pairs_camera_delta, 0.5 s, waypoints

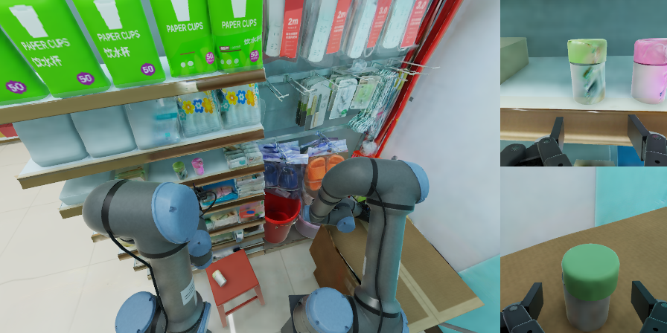R 686 287 1027, 91 41 10, -25 71 -66, 80. L -277 93 884, -38 -53 76, 92 -30 25, 61. Camera 1786, -3 -69 -72

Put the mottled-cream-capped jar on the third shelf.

R: position x=+13 y=+9 z=+3 rotation rx=-0.4 ry=-0.2 rz=-0.2 grip=-40 | L: position x=+48 y=+140 z=+40 rotation rx=-20.6 ry=+0.6 rz=-7.8 grip=+12
